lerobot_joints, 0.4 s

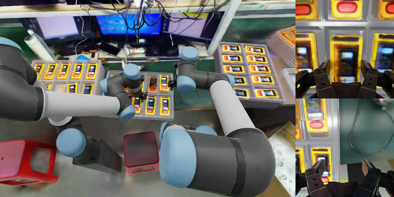R joints -191 -112 139 -117 -90 -6, 311 -231 139, 0 -1 -100, -9 -100 1, 68. L joints -245 -90 135 -136 -90 -60, 282 21 70, 0 -1 -100, -9 -100 1, 55. Camera -171 -40 925, 48 -1 -88, -3 -100 0
{"right_j1.pos": -191.1, "right_j2.pos": -111.7, "right_j3.pos": 138.9, "right_j4.pos": -117.2, "right_j5.pos": -90.4, "right_j6.pos": -5.8, "right_grip.pos": 80, "left_j1.pos": -244.9, "left_j2.pos": -90.1, "left_j3.pos": 135.5, "left_j4.pos": -135.7, "left_j5.pos": -89.7, "left_j6.pos": -60.0, "left_grip.pos": 65}

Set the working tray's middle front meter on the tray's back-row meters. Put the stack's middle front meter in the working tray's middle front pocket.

{"right_j1.pos": -191.1, "right_j2.pos": -111.7, "right_j3.pos": 138.9, "right_j4.pos": -117.2, "right_j5.pos": -90.4, "right_j6.pos": -5.8, "right_grip.pos": 80, "left_j1.pos": -244.9, "left_j2.pos": -87.3, "left_j3.pos": 137.1, "left_j4.pos": -139.8, "left_j5.pos": -89.8, "left_j6.pos": -60.0, "left_grip.pos": 52}
